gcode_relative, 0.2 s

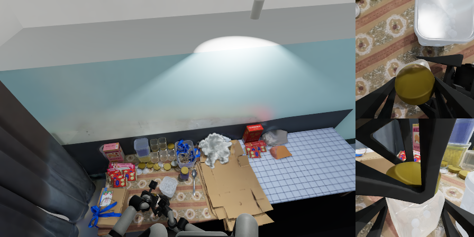R 319 257 69, 63 77 -10, 77 -63 -1, 76. L 319 260 117, 42 -18 -89, -40 -92 0, 56. Camera -80 65 1283, 68 3 -73, 1 -100 -3

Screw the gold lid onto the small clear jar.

T1 G91 G1 X0.8 Y-1.4 Z-1.5 A0.0 B0.0 C0.0 S50.4
T2 G91 G1 X-0.1 Y-0.6 Z-2.7 A-0.3 B0.3 C-2.1 S44.8
